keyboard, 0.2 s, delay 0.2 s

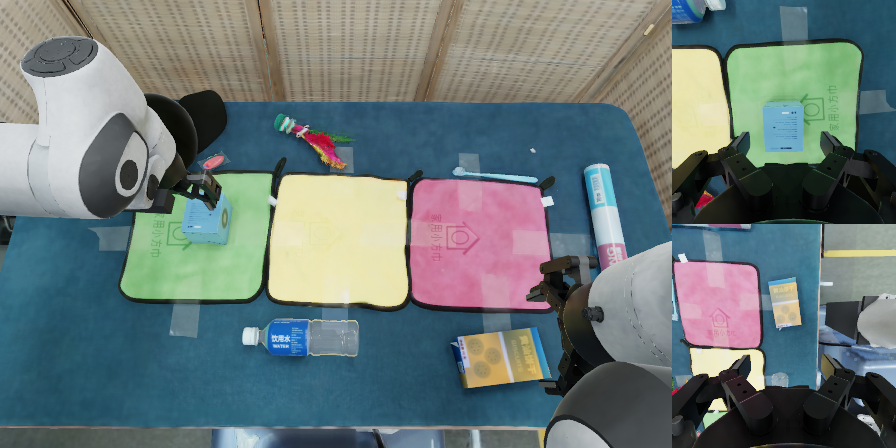R 227 443 42, 0 100 0, -4 0 -100, 85. L -267 604 287, 0 100 -1, -100 0 6, 85. Camera 746, -1 93 38, 100 1 0

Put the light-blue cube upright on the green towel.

esc
